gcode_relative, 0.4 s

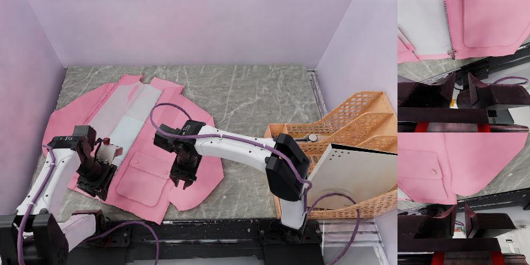R 139 41 103, 2 7 -100, -33 -94 -7, 21. L 112 299 87, -2 -13 -99, -36 -93 13, 35. Camera -177 8 937, 52 -3 -86, -2 -100 2

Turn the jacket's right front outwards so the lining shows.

T1 G91 G1 X21.6 Y-40.6 Z11.8 A0.6 B0.2 C3.3 S20.6
T2 G91 G1 X-1.0 Y-8.5 Z-14.2 A-0.2 B-3.0 C-0.1 S34.4
